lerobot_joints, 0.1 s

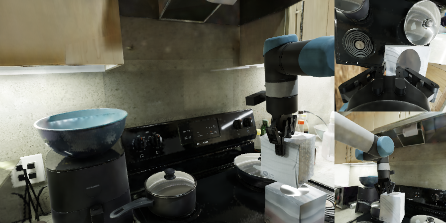R joints -208 -101 111 -104 -97 -29, 421 -103 271, 0 -13 -99, 1 -99 13, 27. Camera 158 466 484, 82 -55 -17, -57 -82 -6
{"j1.pos": -207.9, "j2.pos": -100.7, "j3.pos": 111.3, "j4.pos": -103.9, "j5.pos": -96.5, "j6.pos": -28.9, "grip.pos": 32}

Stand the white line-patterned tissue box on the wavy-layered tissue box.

{"j1.pos": -209.3, "j2.pos": -102.8, "j3.pos": 115.0, "j4.pos": -105.7, "j5.pos": -96.4, "j6.pos": -30.5, "grip.pos": 32}
